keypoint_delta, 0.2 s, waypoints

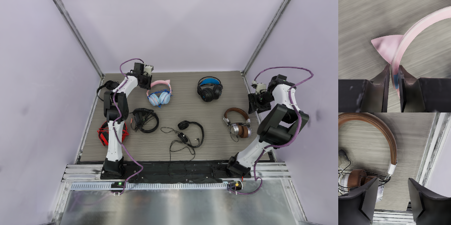R 488 742 439, -3 97 26, 100 1 8, 50. L -166 812 694, 29 79 55, 93 -8 -37, 12. Camera 855, -2 86 51, 100 2 0

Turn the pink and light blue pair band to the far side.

R500500500504500500496500500 L497502502494501502516499495
